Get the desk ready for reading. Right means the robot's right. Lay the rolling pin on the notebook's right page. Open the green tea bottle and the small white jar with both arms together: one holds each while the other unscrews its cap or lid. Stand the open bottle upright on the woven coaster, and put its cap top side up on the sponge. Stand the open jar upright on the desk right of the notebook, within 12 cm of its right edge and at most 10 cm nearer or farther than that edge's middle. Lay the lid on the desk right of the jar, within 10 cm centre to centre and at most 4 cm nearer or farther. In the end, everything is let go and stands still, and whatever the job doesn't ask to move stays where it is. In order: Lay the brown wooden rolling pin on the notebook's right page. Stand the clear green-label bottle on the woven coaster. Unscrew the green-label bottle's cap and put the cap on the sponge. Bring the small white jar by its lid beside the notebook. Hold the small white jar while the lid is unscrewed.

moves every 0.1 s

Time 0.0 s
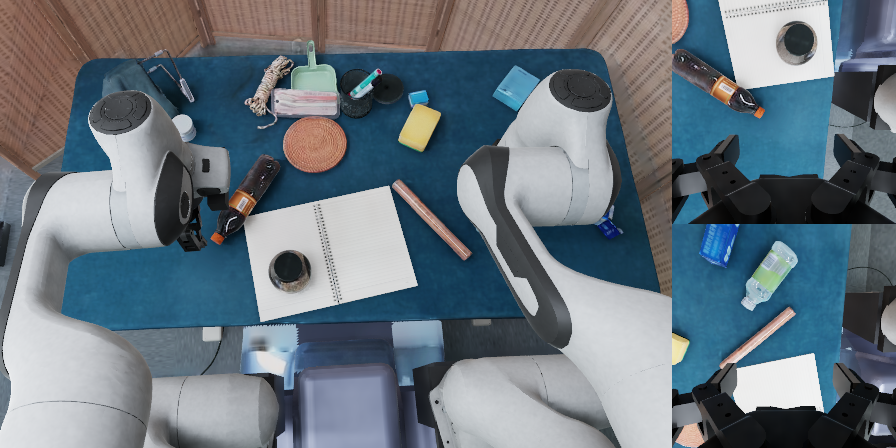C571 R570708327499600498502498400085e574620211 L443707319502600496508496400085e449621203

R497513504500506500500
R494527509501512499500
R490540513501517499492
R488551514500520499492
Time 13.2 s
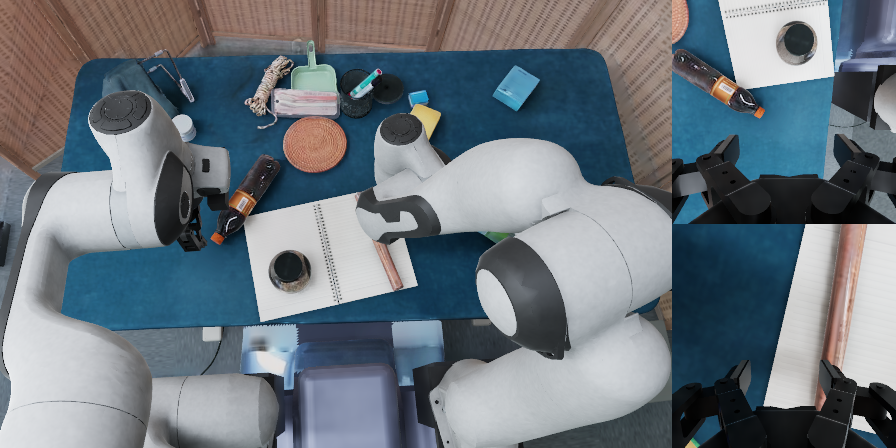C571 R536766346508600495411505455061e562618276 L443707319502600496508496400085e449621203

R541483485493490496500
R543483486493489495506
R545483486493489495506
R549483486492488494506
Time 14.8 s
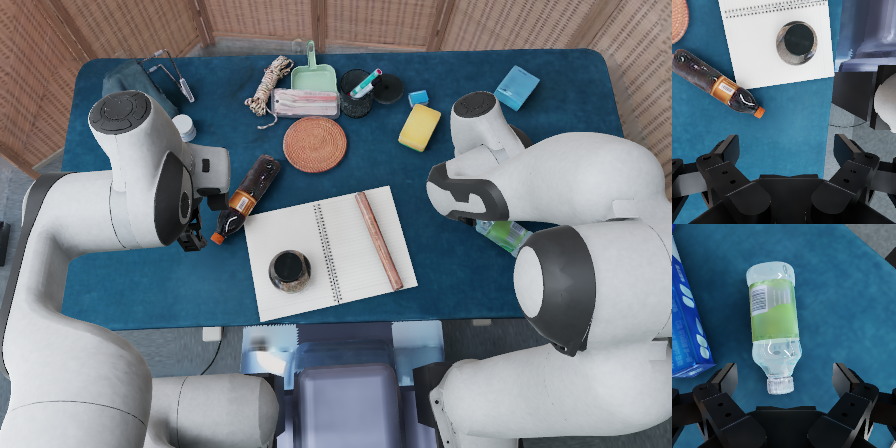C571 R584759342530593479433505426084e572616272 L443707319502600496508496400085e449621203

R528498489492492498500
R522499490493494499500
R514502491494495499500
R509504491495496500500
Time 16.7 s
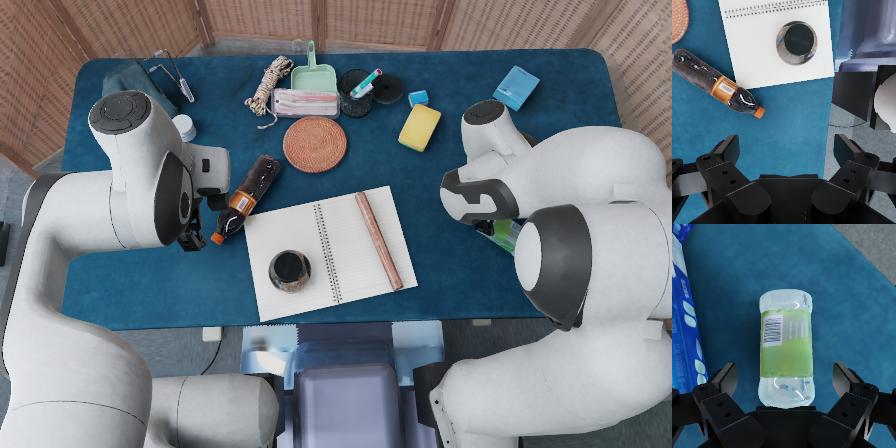C571 R593764339534590474439500421084e573618277 L443707319502600496508496400085e449621203

R499498498
R499498498
R499498499
R499498499
R499498499
R499498498
R499499498
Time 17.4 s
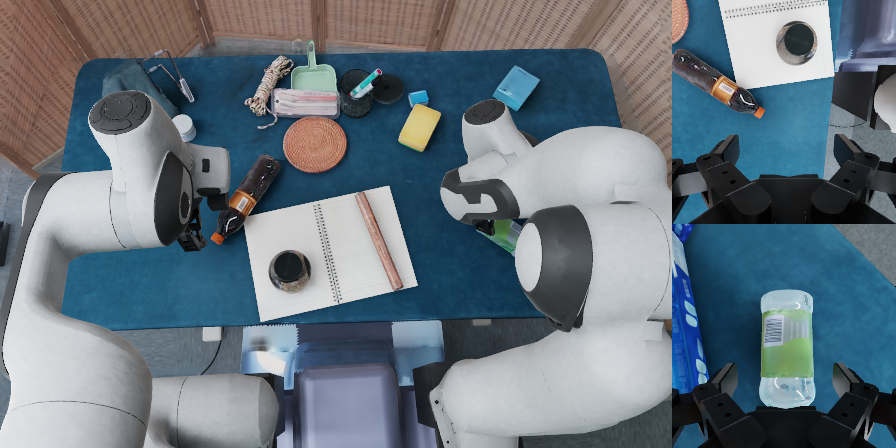C571 R593764339534590474439500421084e573618277 L443707319502600496508496400085e449621203

R499499498
R499500498
R499500498
hold
hold
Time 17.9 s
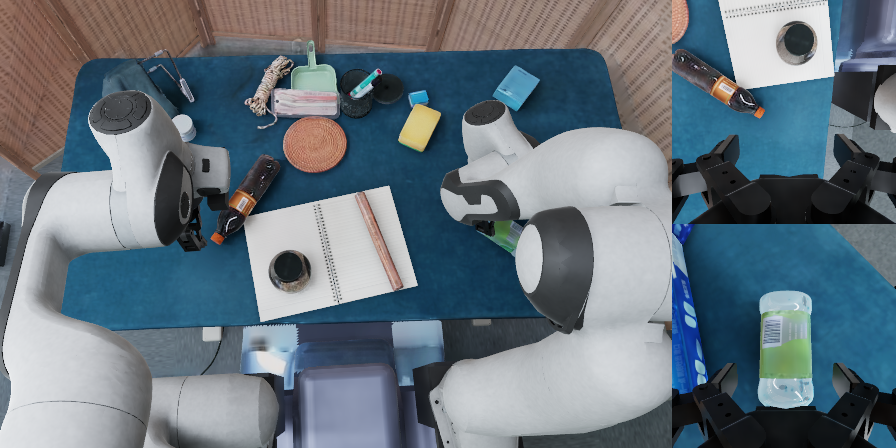C571 R593764338534591474439500421084e573618277 L443707319502600496508496400085e449621203

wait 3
R504514496 L500500500501500501500
R509527492 L500500500502500501500
R509527493
R512534494 L500500500503500502500
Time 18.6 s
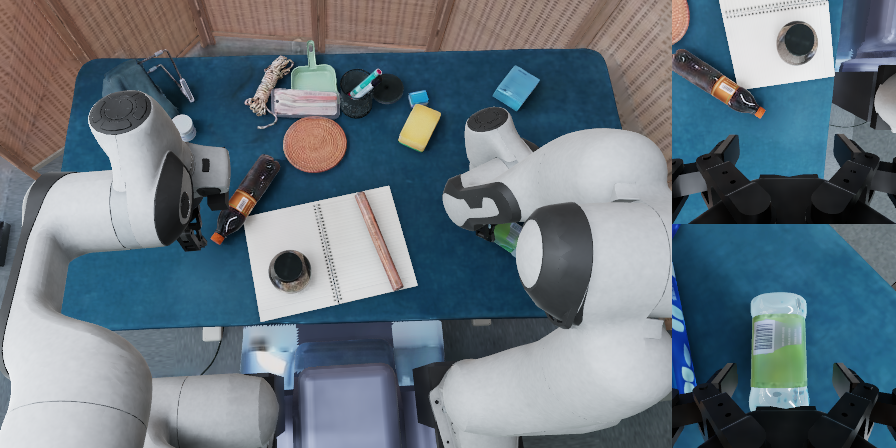C571 R594768335532591473438498421084e574619278 L443707319502600497508497400085e449621203

R514537496 L500500500504500502500
R511530499 L500501499504500502500
R508523501 L499501497503500502500
R505515504 L498501497
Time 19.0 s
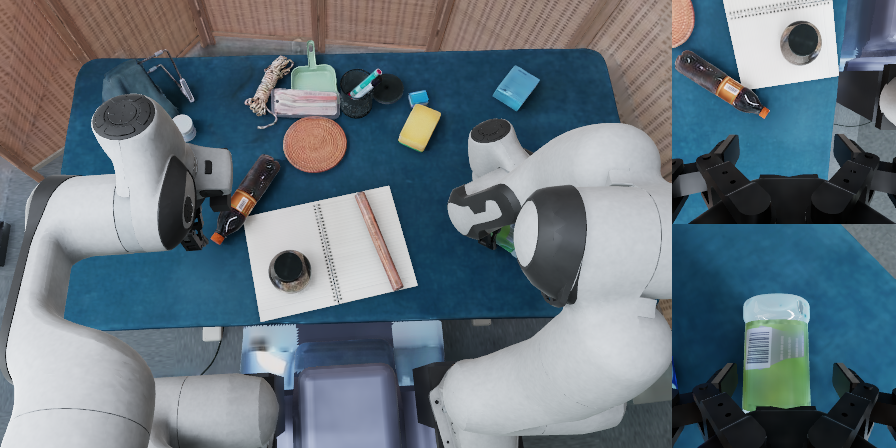C571 R596774333532591472438497421084e574621283 L443707319501600499507499400085e449621202

R504510506 L498501497
R504508507502499498460 L497501498
R504507506502499498460 L498502499
R503506504501500499460 L499501499
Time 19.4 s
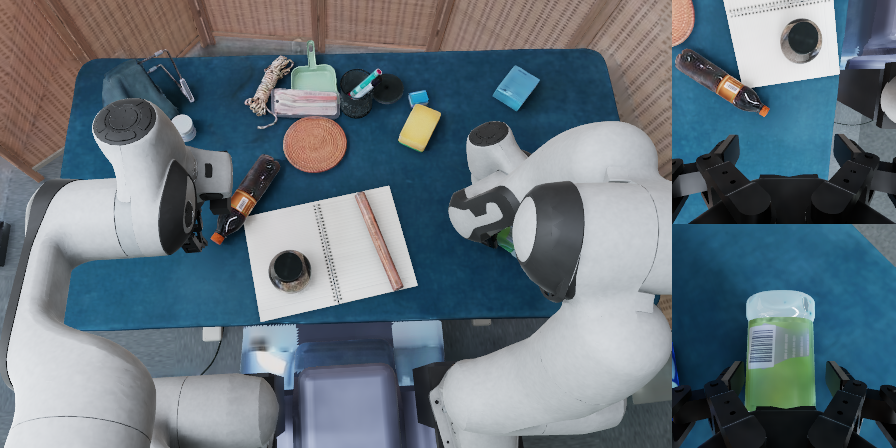C571 R597775334533591474439500421068e574621284 L443707319500600500507500400085e450622200

R502504503500500499460
R501502502500500500460
R500501501500500500460
R500501500500500500460
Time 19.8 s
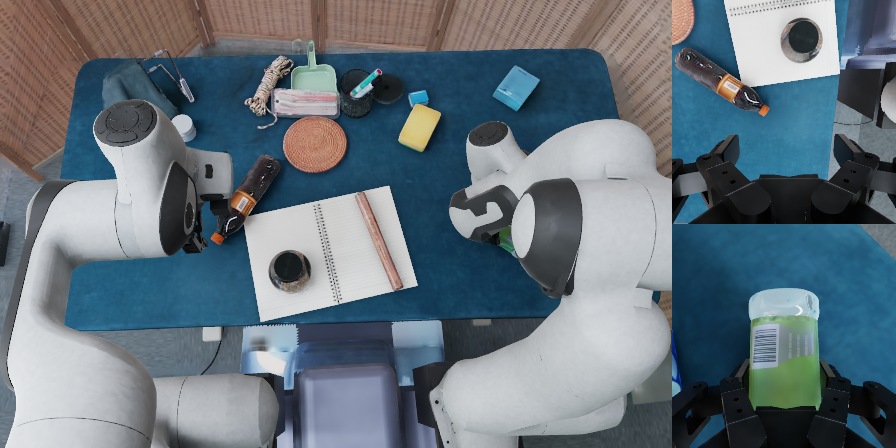C571 R597776335533591474439500421055e575622285 L443707319500600500507500400085e450622200

R500501500500500500460
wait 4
R500486500500499503490
R499471500500498505490
R499466500501498506490
R492454504502498511490
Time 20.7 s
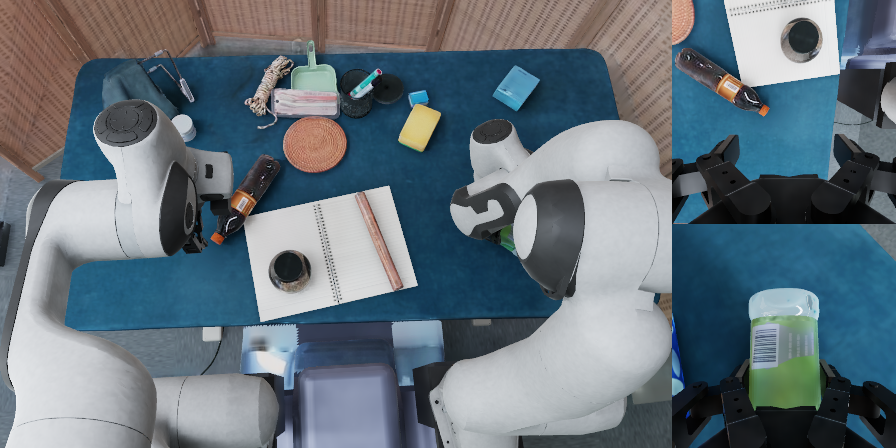C571 R597774336531592475440498420055e575621283 L443707319500600500507500400085e450622200

R484444506503497514490
R478437506503496517490
R468442508503494518490
R460450509503494519490
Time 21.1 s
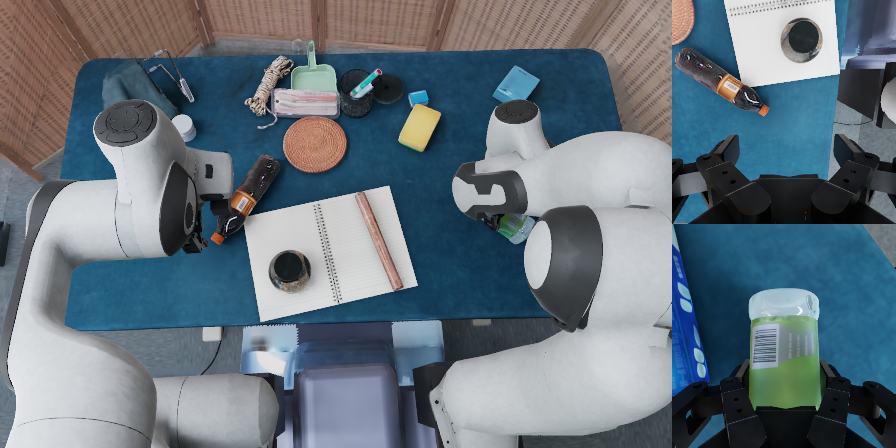C571 R592764341518596479442492419055e575617275 L443707319500600500507500400085e450622200

R454459511503494519490
R462468507502495515490
R460474510502494515490 L501500504
R457476513503494516490 L503500507500502500500
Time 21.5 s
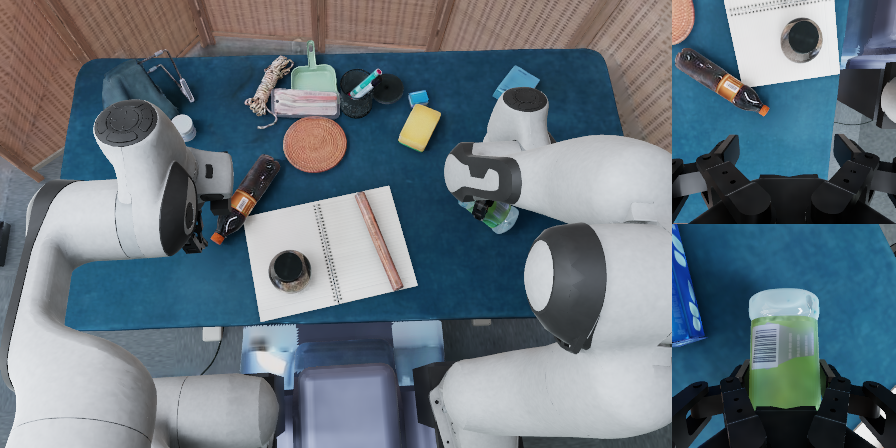C571 R582759345505598482447487416055e574616271 L443707319500600501507501400085e450622200

R452477517503494518490 L505501510500503500500
R459478514503495515490 L505501510499503500500
R458480516503494516490 L508501517499506499500
R456482518504494517490 L512501524499508499500
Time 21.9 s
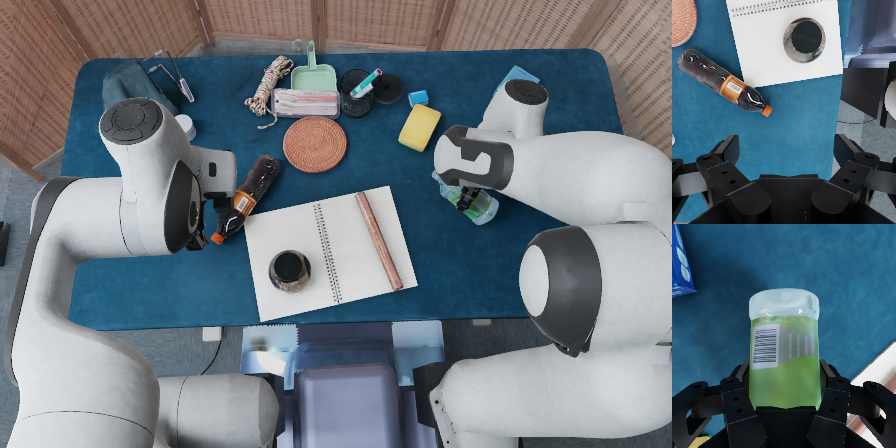C571 R571758350492599485452484414055e573616272 L444708321499600501506501400085e450621202

R451483521504493519490 L515501530499511499500
R458484518504494516490 L514502526498510499500
R456484520504494516490 L515503529498511499500
R454483521505494517490 L516503532498512499500
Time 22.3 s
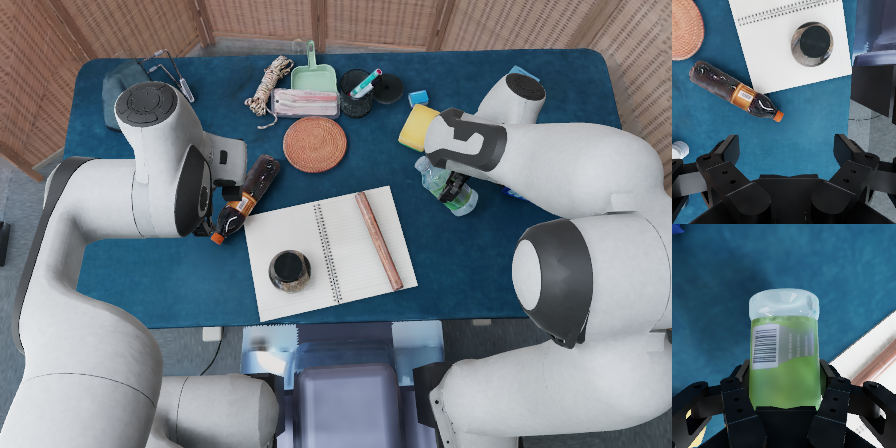C571 R561757355480597488458481411055e571617275 L447708327498600502499502400085e448618208

R449483524506494519490 L517503535498513498500
R457482520505495516490 L515503530498511498500
R455482521505494516490 L517503534497513498494
R453481523506494518490 L520504539498514498494
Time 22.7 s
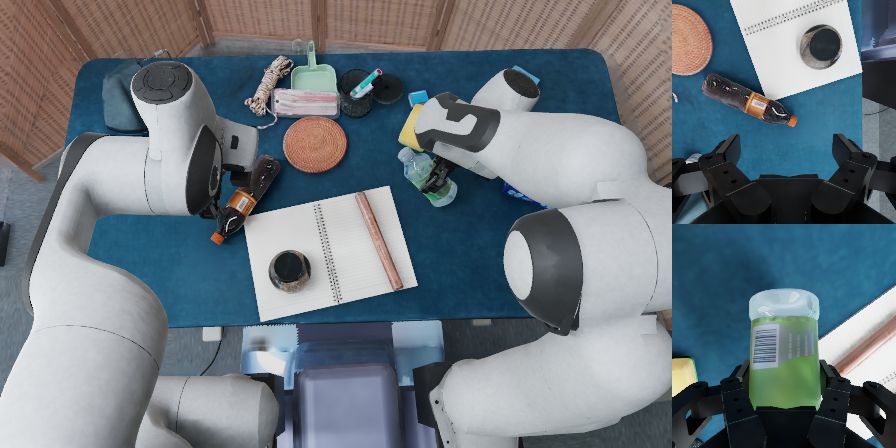C571 R551757361469595491464479409055e570619279 L451708335499600502489502401081e448615217

R448480525507494520490 L523504545498516498500
R455480521506495517490 L520504539498514499500
R454480522507494517490 L521505541497514499500
R452479523507494518490 L521506543497515499500
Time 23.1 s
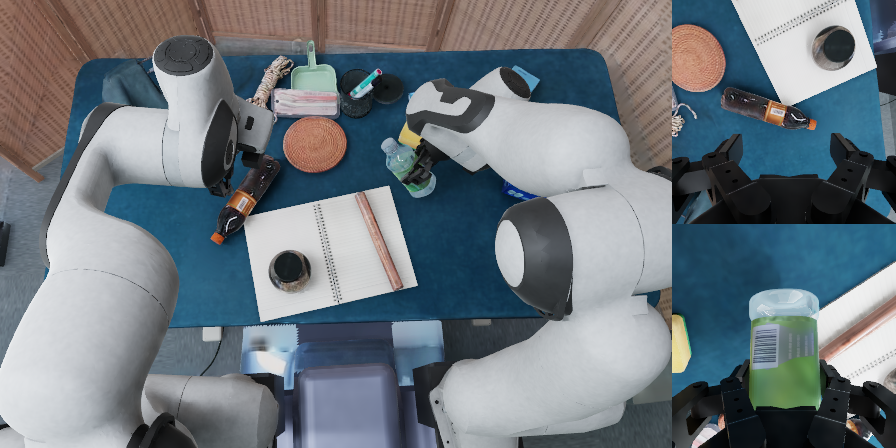C571 R540757366457590494469480407055e569621283 L456709344498600502477501403079e448613228

R447477526508494520490 L523506547498517498500
R455477522507495518490 L519506540498514498500
R454476524508495518490 L520507541498514499500
R453476525509495519490 L521507542498515499500
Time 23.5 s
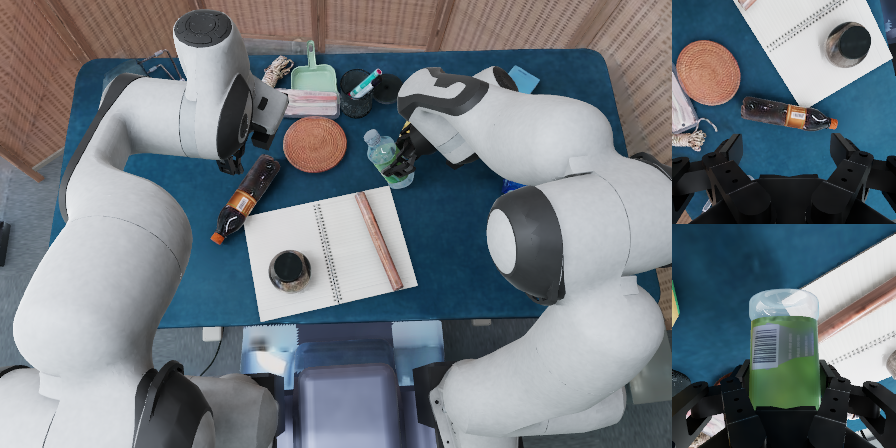C571 R529757371446584497475481405055e568624288 L461709354499600502465501406079e448612239

R448474528510495521490 L523506546498516499500
R456475523508495518490 L519506539498514499500
R455474525509495519490 L519507541498514499494
R453473527510495520490 L519508543498515499494
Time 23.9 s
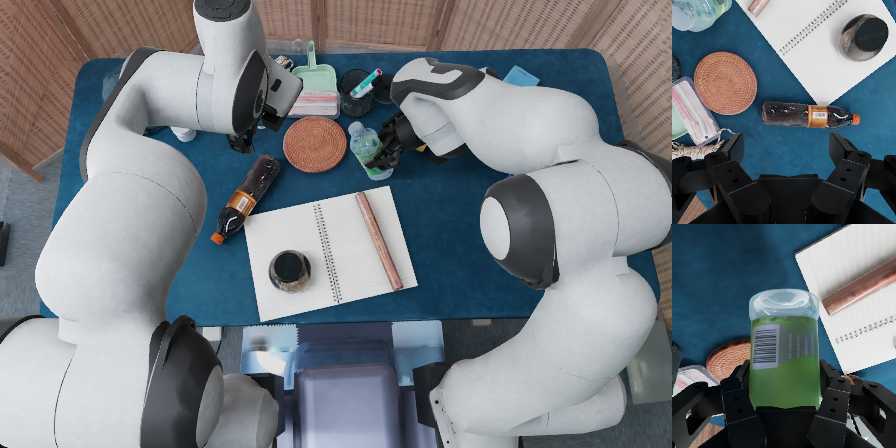C571 R518758377436577500480483403055e567627293 L466710364499600502454501411075e450613249

R448472530511496522490 L521508547498517499500
R455472526510496519490 L518507540497514499500
R454472527510496519490 L520509541497514500500
R452472528511496520490 L521511541497515500500
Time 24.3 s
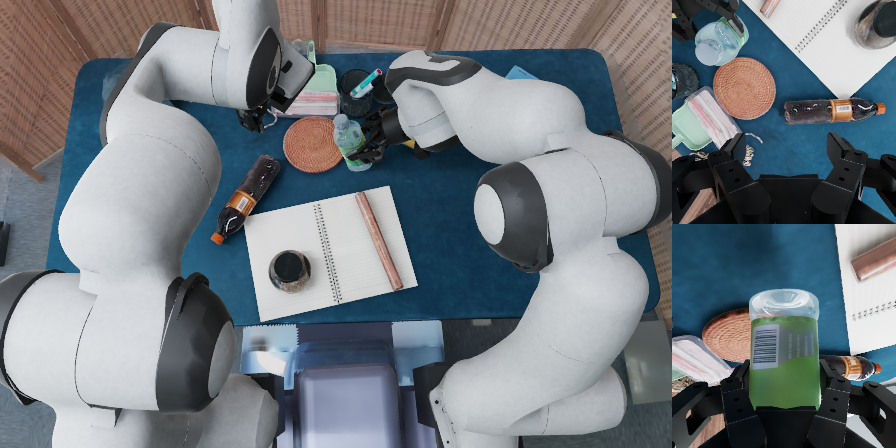C571 R508758382427568502485487402055e567632299 L471710375500600503444502417073e451615259

R447470531512496522490 L522512543497516500500
R455470527511497519490 L518511535496514500500
R455472528511497519490 L519516536496514501500
R454473528512498519490 L520520537496516501500
